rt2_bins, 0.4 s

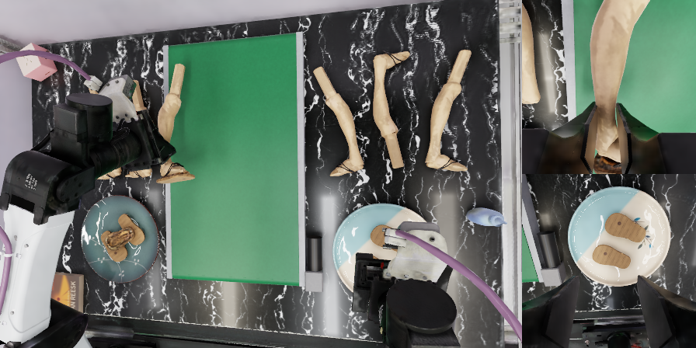R 291 -290 187, 44 -2 -90, -4 -100 1, 62. L 499 118 123, 35 -13 -93, 10 -98 17, 20. Camera 453 -198 705, -1 20 -98, -1 -98 -20

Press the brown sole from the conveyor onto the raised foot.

0 128 127 128 128 129 128 73 139 133 120 142 114 113 255
